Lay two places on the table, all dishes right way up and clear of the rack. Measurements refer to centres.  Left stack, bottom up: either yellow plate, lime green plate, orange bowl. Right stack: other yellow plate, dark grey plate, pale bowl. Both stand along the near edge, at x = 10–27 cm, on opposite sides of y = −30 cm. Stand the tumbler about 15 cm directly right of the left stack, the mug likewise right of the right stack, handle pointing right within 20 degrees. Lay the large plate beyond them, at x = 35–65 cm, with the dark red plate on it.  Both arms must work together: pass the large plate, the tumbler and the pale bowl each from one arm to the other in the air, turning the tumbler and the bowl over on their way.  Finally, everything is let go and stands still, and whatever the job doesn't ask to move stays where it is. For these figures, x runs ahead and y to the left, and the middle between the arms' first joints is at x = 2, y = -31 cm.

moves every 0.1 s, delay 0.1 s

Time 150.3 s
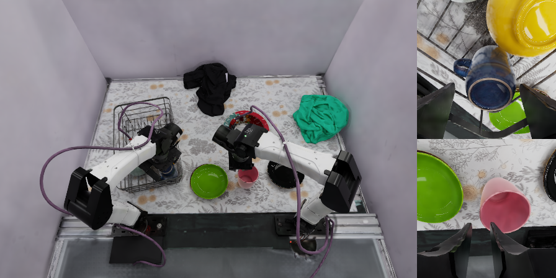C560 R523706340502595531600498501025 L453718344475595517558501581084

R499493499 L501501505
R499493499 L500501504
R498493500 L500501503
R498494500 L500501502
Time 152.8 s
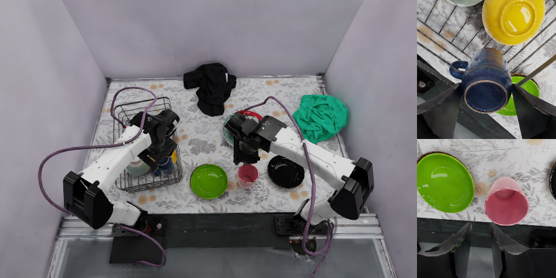C560 R524695344482594530598518501025 L453699347475595520560498580064

R490485511501497518500 L500460494511512486490
R491484513501497520500 L503461493516513482490
R492484514501498521500 L506462495519513480490
R493485514501498522500 L515469500519514478490
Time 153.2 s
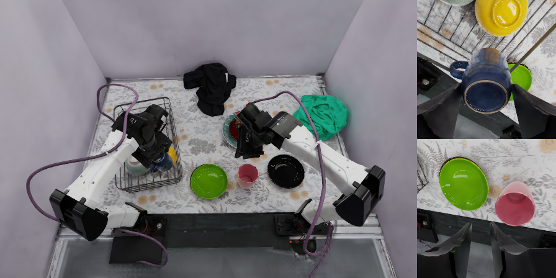C560 R523688347466589532594535501025 L451689345489594533565482574064

R493487513501498522500 L522476504518515478490
R492488513502497522505 L530481510518516477490
R491487512503497523505 L536480514519516476490
R491487513503497523505 L541478518520516474490
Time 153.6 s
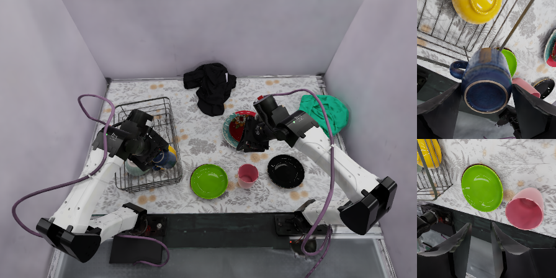C560 R524683351450580534585553499029 L455686343509589544567462564064

R491486513503497523500 L544475520522517473490
R491486513504497524500 L548474523522517472490
R491487512504497524500 L550472524523517472490
R491487511503497525500 L552470524524518472490
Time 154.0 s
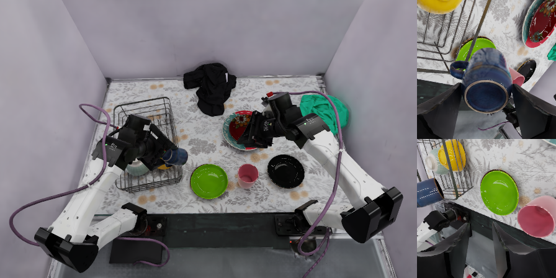C560 R525679353436568536573568500030 L465686346530580551564443552064

R491485511503497525500 L554468523524519471490
R491485511503497525505 L555465520524520470490
R492485509502496525505 L555462518524521469490
R493486508502496526500 L553460516524520467490
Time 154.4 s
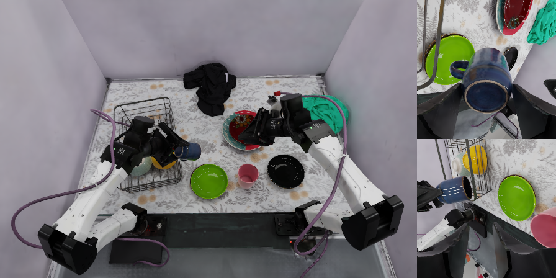C560 R524676356424553538557582501034 L476687351551567554557427537064

R494485508502495526500 L550460515523520467490
R495488507502495525500 L546462514522520467490
R495488507502495524500 L543462512521521468490
R496491505502495523500 L537463510520520469490
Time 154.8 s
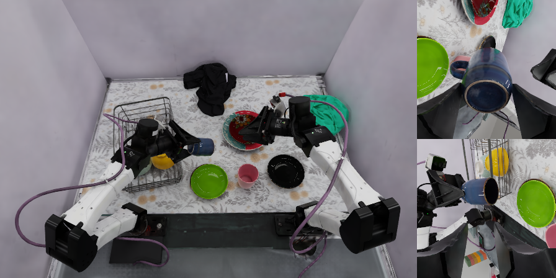C560 R524674358414536537539592500034 L487688355570549552542413525064

R497493504502495522500 L533463507520520470490
R498493502502495517500 L524461504519516475490
R498494502502495515500 L518462503519515476490
R498496502502495514500 L514462502518514478490
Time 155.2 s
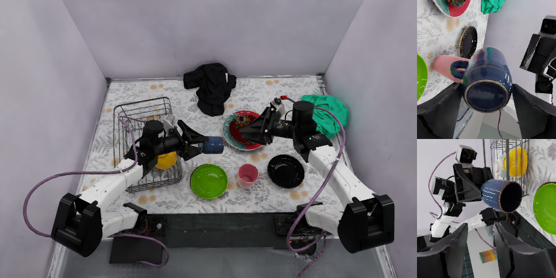C560 R524672359409522535523597500034 L494689357583532546527405517064

R499503502501495513500 L512467502517513479490
R500507502499496510500 L509470500515511483490
R500506501500496510500 L507469498515511483490
R500505500500496510500 L505469498515512483490
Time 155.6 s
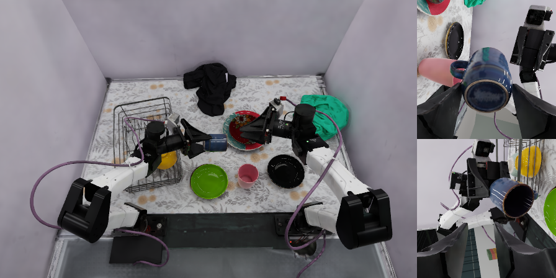C560 R524672360407513533514599500034 L497688359589520541516402513064

R500508500500496511500 L505474499514512482490
R500508500499497509500 L503476498513511484490
R501506500500497507500 L501474495514509487490
R501502499501498505500 L499469493515507490490
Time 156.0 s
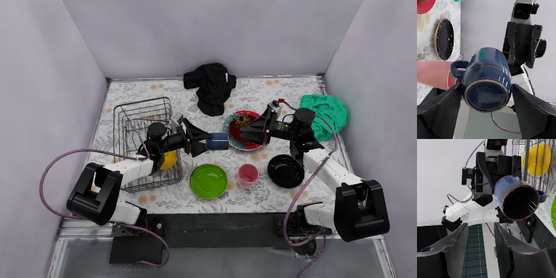C560 R523673360405506531506600499034 L499690361592511536507401513064

R501503499501498503500 L498469493515506492490
R501507499 L497475493513505494490
R501510499 L497477494511505495490
R501510499 L498480495510504496490
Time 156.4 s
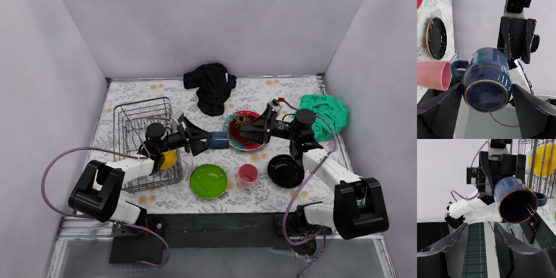C560 R523673360405503530503600500034 L499686360594506534503400507064

R501506499 L499484496509503496490
L500486497507502497490
L500489499505500498490
L499494501
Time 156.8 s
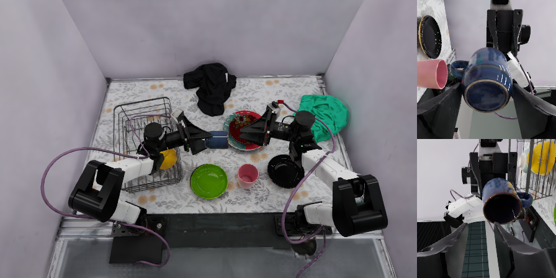C560 R524674360404503529503600500034 L499683358595501531501400501064

L499497502
L500499502
L500501503
L500501503
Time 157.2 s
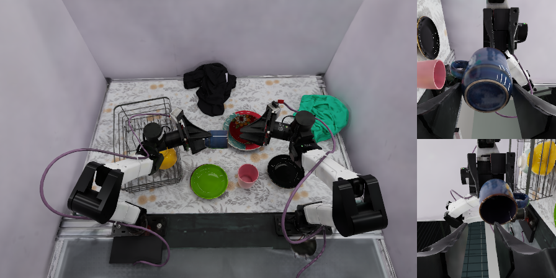C560 R524674360404503529503600500034 L498682358595500531500400499064

L500501502
L500501502
hold
hold
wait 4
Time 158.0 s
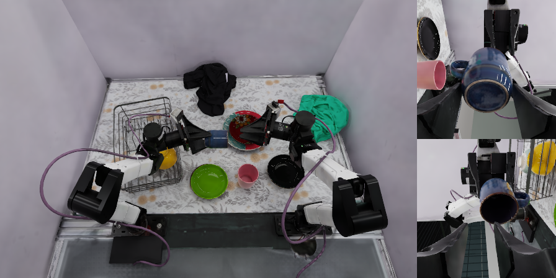C560 R524674360404503529503600500034 L498682359595500532500400500064

hold
hold
hold
R491498500500503498500
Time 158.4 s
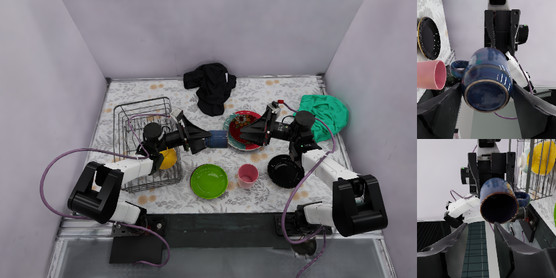C560 R524674360404503529503600499034 L498682359595501532500400500064

R482496499500505495500
R474494498501505495500
R472490498503504495500
R477486503505505497500
